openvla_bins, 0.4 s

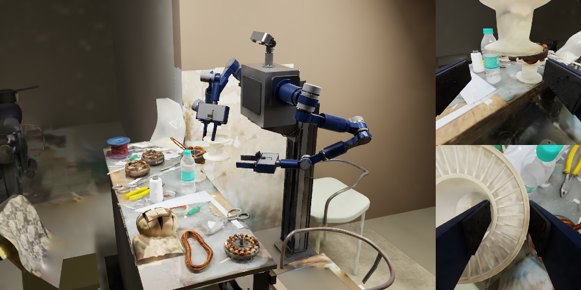R -46 -30 1930, -16 99 0, -91 -15 40, 39. L 113 79 1894, -96 -4 28, 28 -32 90, 86. Camera 897, 0 -94 -34

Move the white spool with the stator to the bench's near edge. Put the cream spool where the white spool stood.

141 175 118 127 128 128 0 139 124 117 128 127 127 255
